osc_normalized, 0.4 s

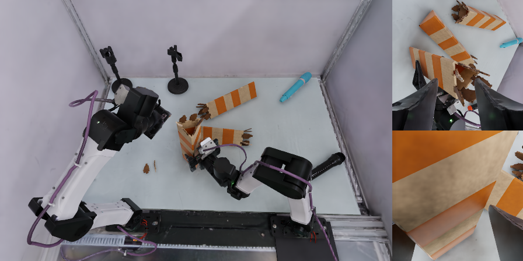R 273 77 93, 78 62 -6, 63 -78 5, 85. L 247 169 344, 75 -5 -66, 49 -63 60, 45. Camera -184 21 963, 53 6 -85, 4 -100 -4

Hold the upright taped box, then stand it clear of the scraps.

[0.024, 0.002, -0.009, 0.002, 0.010, -0.038, -1.00, -0.039, -0.184, 0.016, -0.023, 0.045, -0.089, -0.03]
